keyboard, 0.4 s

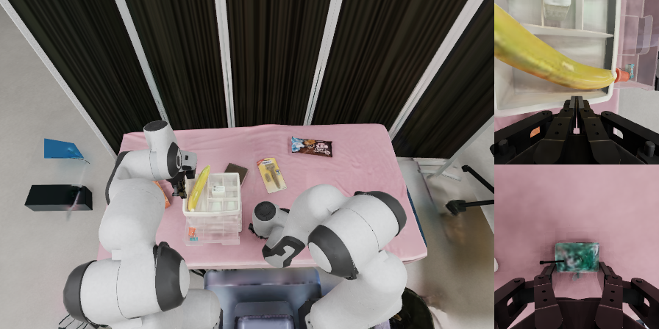R 46 1216 409, 3 100 8, 95 0 -31, 46. L -264 998 500, 7 98 -21, 2 -21 -98, 2. Camera 1244, -2 85 53, 100 2 0

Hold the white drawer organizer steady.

R> f2 w1 z20 L> x1
